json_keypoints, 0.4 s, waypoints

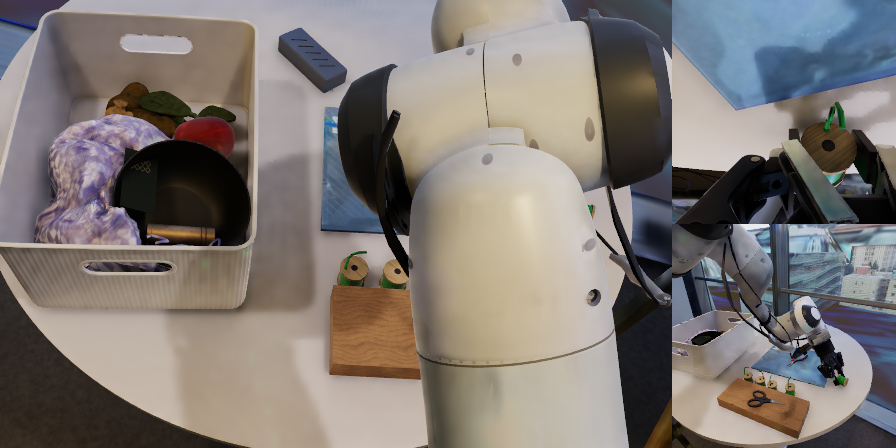R 597 -254 18, -19 -56 -81, 95 -32 0, 39. Camera -26 190 847, 56 -9 -83, 3 -99 13
{"arm": {"points": [619.8, -187.2, 115.4, 569.3, -244.6, 18.5, 624.7, -263.3, 18.3]}}

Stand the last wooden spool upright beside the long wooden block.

{"arm": {"points": [589.7, -199.3, 175.3, 575.0, -245.6, 65.1, 595.0, -247.3, 65.0]}}
